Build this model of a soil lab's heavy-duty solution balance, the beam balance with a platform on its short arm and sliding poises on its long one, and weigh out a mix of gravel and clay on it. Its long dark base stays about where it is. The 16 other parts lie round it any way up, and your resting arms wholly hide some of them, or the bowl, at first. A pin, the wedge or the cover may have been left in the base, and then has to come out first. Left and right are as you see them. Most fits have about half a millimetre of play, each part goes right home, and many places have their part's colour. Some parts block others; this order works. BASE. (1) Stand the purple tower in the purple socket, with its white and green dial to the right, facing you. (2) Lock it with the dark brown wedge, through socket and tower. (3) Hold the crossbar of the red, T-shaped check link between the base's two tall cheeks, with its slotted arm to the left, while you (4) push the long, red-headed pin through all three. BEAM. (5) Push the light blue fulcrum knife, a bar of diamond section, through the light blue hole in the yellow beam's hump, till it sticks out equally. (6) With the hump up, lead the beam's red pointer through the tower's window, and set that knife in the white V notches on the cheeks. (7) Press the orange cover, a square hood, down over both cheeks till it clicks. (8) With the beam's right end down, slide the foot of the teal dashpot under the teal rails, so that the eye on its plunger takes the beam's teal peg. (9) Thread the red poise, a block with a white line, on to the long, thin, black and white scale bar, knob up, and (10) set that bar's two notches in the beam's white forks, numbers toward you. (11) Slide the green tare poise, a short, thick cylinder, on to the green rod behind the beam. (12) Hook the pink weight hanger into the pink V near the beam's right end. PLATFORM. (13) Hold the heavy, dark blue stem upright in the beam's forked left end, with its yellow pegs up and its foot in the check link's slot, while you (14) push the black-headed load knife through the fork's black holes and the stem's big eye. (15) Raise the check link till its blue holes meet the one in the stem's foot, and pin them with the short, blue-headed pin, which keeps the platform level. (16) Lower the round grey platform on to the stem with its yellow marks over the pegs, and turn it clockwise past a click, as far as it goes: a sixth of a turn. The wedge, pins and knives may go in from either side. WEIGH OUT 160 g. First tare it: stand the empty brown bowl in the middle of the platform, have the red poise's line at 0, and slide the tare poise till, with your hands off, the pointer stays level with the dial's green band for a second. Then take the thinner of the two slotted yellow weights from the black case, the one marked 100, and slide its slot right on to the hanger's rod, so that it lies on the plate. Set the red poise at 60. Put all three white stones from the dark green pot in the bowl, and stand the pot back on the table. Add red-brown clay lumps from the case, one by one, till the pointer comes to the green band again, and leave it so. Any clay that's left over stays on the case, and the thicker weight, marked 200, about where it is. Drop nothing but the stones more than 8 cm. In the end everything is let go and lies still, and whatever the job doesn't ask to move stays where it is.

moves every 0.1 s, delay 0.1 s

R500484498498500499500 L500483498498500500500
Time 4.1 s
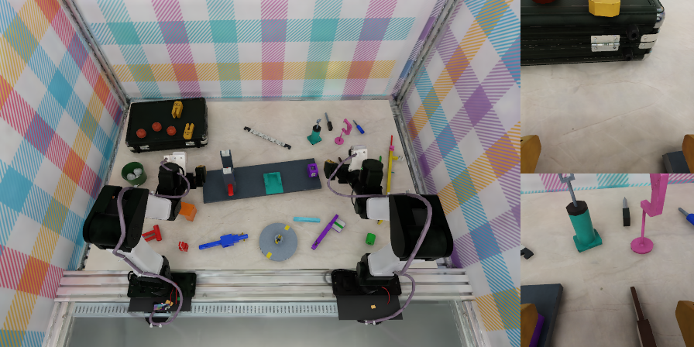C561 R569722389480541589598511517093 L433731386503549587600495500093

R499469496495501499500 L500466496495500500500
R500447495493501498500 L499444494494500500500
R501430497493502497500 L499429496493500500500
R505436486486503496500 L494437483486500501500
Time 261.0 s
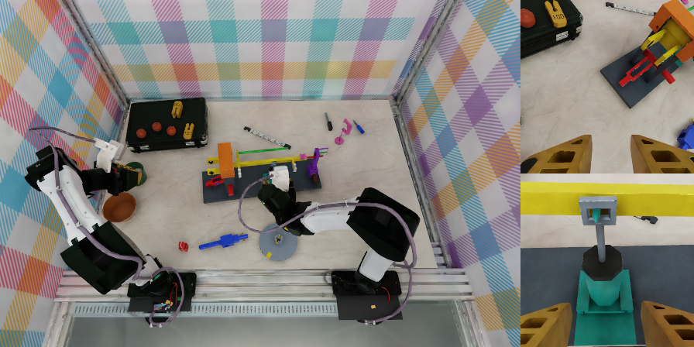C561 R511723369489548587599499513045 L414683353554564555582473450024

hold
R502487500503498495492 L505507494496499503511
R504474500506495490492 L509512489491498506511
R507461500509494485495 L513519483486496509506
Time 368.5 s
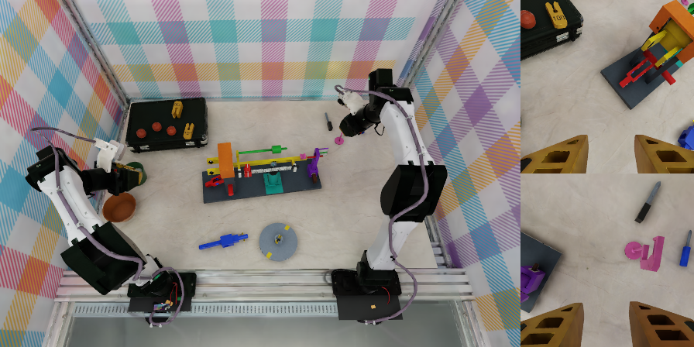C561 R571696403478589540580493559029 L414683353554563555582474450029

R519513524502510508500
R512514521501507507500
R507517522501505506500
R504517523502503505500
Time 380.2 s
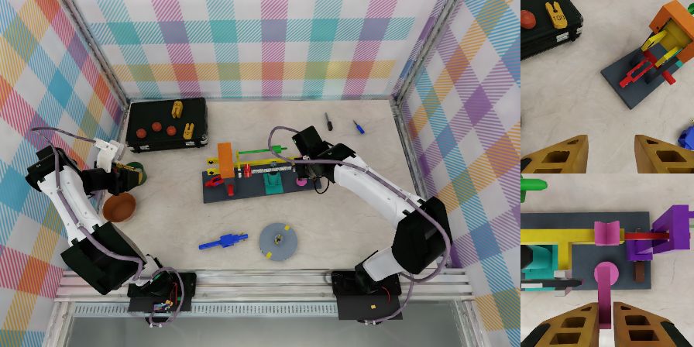C561 R535707371494588548599499515007 L414683353554563555582474450029

R501497502
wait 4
R500499501
R500499503
R500499505
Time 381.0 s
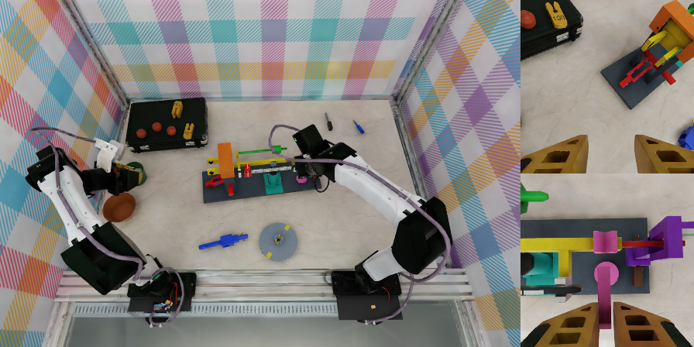C561 R535706372494587549599499514007 L414683353554563555582474450029

R499499507500501501493
R498501506
R498503503
R498505502
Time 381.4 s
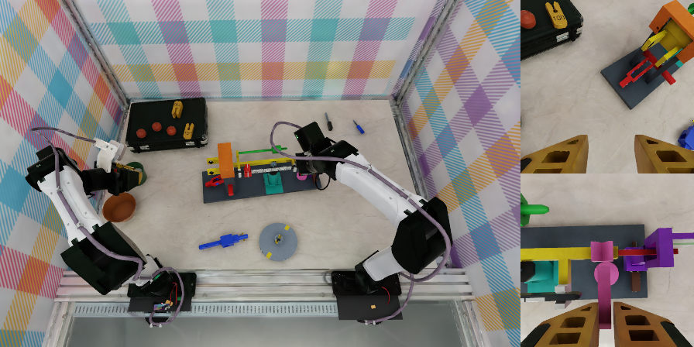C561 R536704373494586551599499513007 L414683353554563555582474450029

R498505501
R498505501
R498505501
R498505500
R499503500
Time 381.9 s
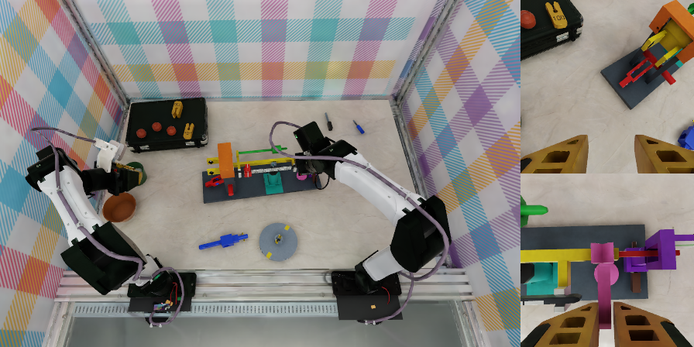C561 R536705374494586550599499513007 L414683353554563555582474450029

hold
hold
hold
hold
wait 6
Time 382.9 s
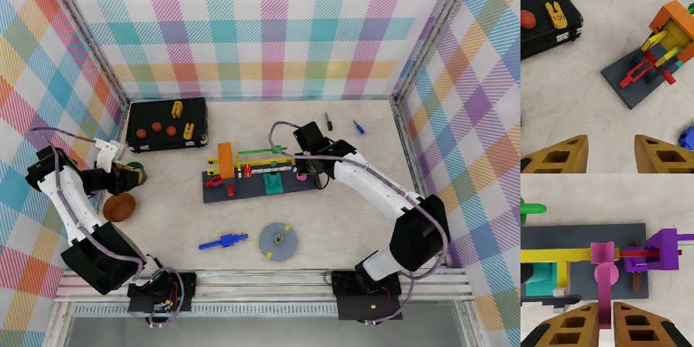C561 R535705374494587550599499513007 L414683353554563555582474450029

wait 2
R499500502
R499500504
R499500507
R499500508
R499500509
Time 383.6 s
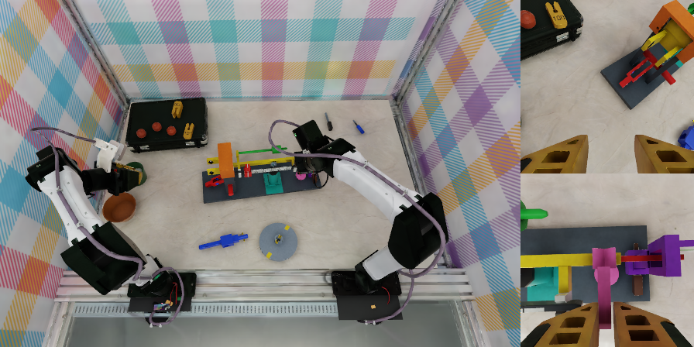C561 R535705375494587549599500513007 L414683353554563555582474450029

R498500508
R498500508
R498500508
R499500506
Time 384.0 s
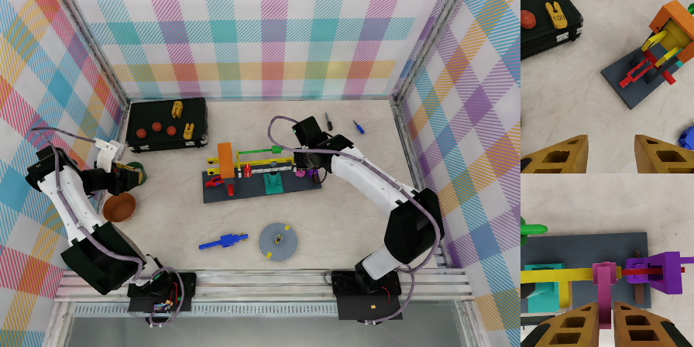C561 R534705378494587549599500512008 L414683353554563555582474450029

R499503504
R500506502
R500508501
R500511500
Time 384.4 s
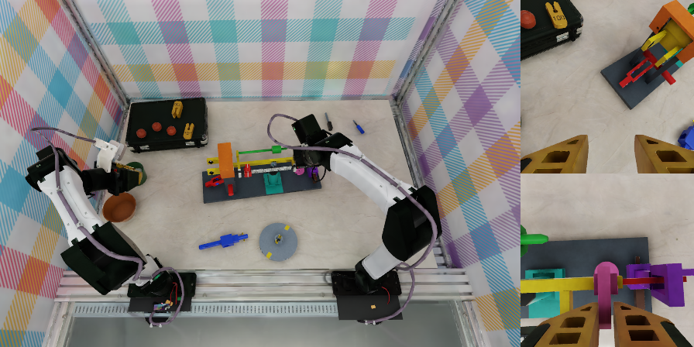C561 R534705380494586550599500512008 L414683353554563555582474450029

R501511498
R502512496499498498493
R502512495498498498493
R502512495498498498493
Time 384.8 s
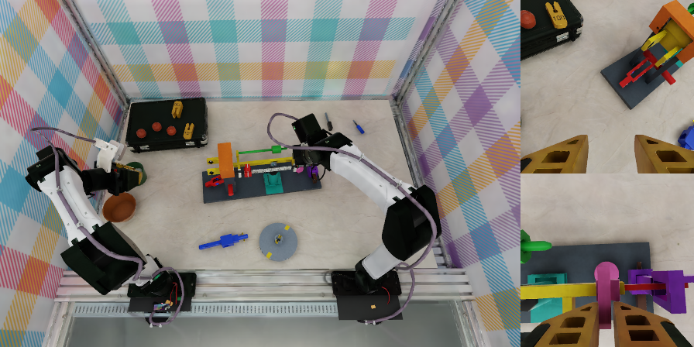C561 R534705381493585551599501512008 L414683353554563555582474450029

R502512495498498498493
R503512495498498498493
R502510495
R502505497
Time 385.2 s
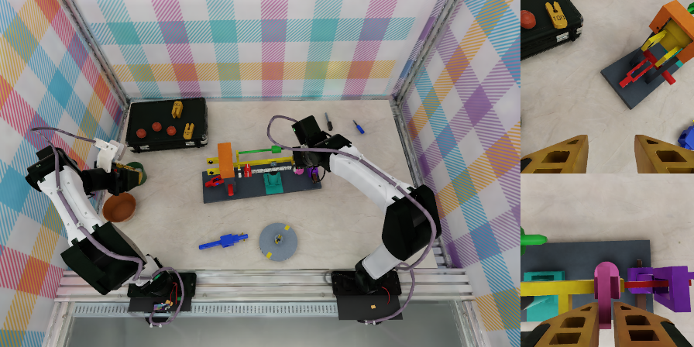C561 R534707380493586550599500513008 L414683353554563555582474450029

R501501498
hold
hold
R501501498
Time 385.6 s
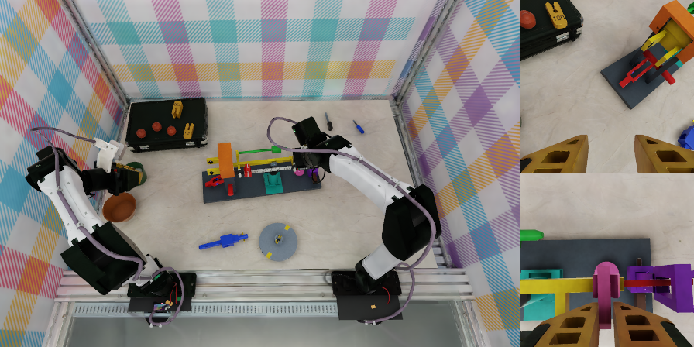C561 R534708380493586550599500514008 L414683353554563555582474450029

R501501498
R501501498
R501501498
R501501498
R501501498
hold
R501501498499500500517
R500501498499500500517
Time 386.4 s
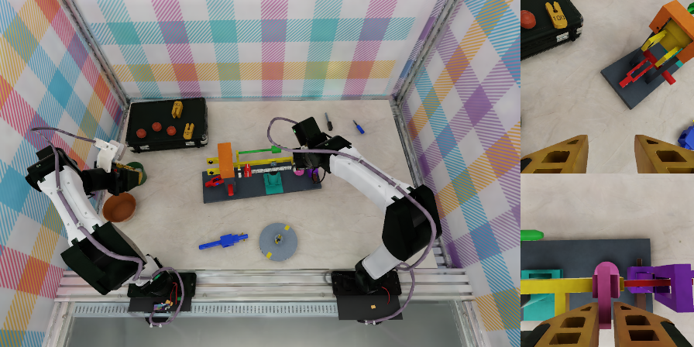C561 R534708380493586550599500514009 L414683353554563555582474450029

R500494496499500500513
R499484495
R500471487
R501457480
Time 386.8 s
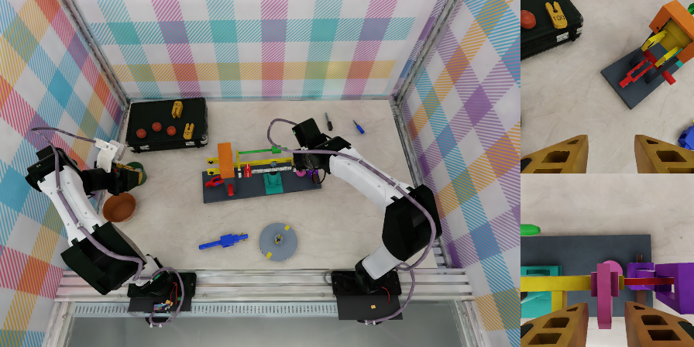C561 R535709379493587549599499514023 L414683353554563555582474450029

R502460483
R500468489
R500481495
R499488497
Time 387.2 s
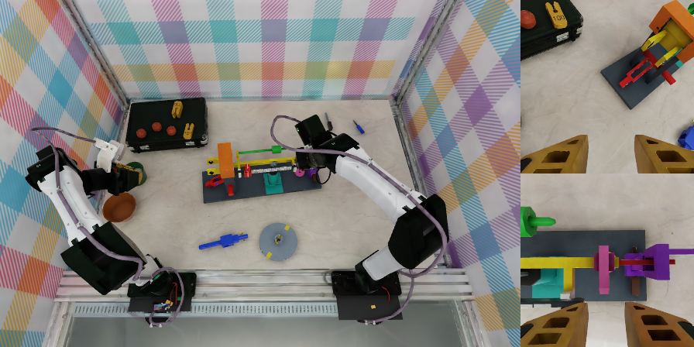C561 R535701375493587549599500515023 L414683353554563555582474450029

R498487499
R497487500
R497488501503501500500
R499492501
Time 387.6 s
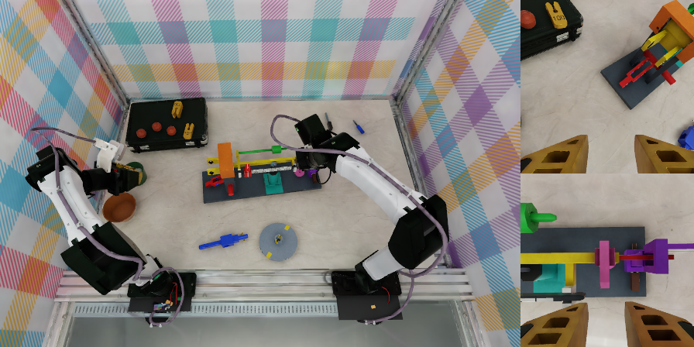C561 R535700374493587548599500515023 L414683353554563555582474450029

R502495501
R503496501
R502497502
R501497501
